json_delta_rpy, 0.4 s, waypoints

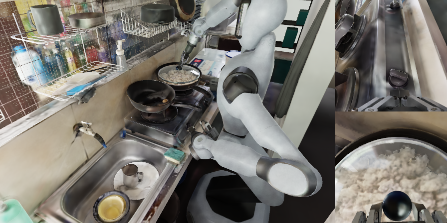R 472 -302 419, 38 18 -91, 42 -91 0, 46. L 212 91 249, 47 -77 -44, -65 3 -76, 0. Camera -82 953 998, 37 -73 -57, -89 -46 0

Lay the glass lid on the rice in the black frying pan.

{"right": {"position": {"x": 0.7, "y": 0.3, "z": -3.6}, "rotation": {"roll": 0.0, "pitch": 0.2, "yaw": -0.6}, "grip": 0.00}, "left": {"position": {"x": 0.0, "y": -0.1, "z": 0.1}, "rotation": {"roll": 0.1, "pitch": -0.4, "yaw": 0.5}}}
